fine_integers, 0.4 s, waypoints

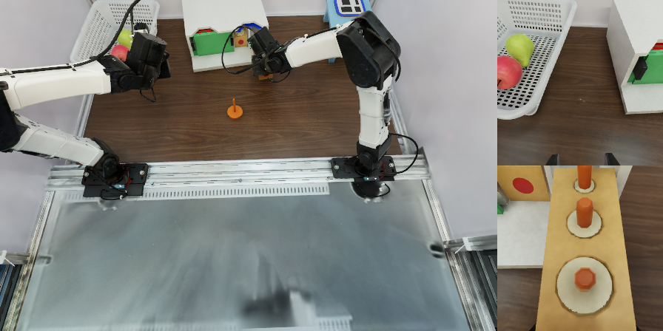R 409 -99 55, 70 8 -71, 14 -99 2, 52. L 317 255 171, 85 12 -51, 13 -99 -2, 30. Camera -291 -23 746, 39 -1 -92, -3 -100 0
40888,-9874,5521,-28671,-2074,-11795,5215,31718,25526,17116,-26568,-1643,-15114,2980

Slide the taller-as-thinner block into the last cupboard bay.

41535,-9943,5139,-28414,-2238,-11471,1139,31719,25534,17114,-26550,-1670,-15129,3038
